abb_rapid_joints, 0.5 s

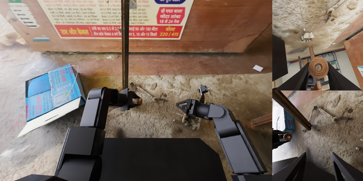R joints 9 17 1 -96 -57 4 58, 451 -192 250, 46 59 -66, 5 -76 -65, 48. L joints 11 2 -3 81 110 78 -30, 485 18 229, 17 -78 -60, 97 3 24, 34. Torso joints 312. Base. Camera 218 25 802, 50 1 -86, 0 -100 -1
T_ROB_R: MoveAbsJ [9.2,17.4,0.6,-95.5,-57.5,3.6,58.0], vmax, fine, tool0;
T_ROB_R: g_MoveTo 48.4;
T_ROB_L: MoveAbsJ [11.3,2.0,-2.8,81.3,110.2,77.7,-29.7], vmax, fine, tool0;
T_ROB_L: g_MoveTo 33.8;
Set_torso [311.8];
Set_base [0.0,0.0,0.0];

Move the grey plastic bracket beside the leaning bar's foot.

T_ROB_R: MoveAbsJ [10.0,18.2,0.4,-96.4,-48.8,-7.2,60.5], vmax, fine, tool0;
T_ROB_R: g_MoveTo 42.1;
T_ROB_L: MoveAbsJ [12.4,-1.4,-0.7,75.6,112.2,80.0,-21.7], vmax, fine, tool0;
T_ROB_L: g_MoveTo 0.0;
Set_base [-0.1,-0.1,0.0];
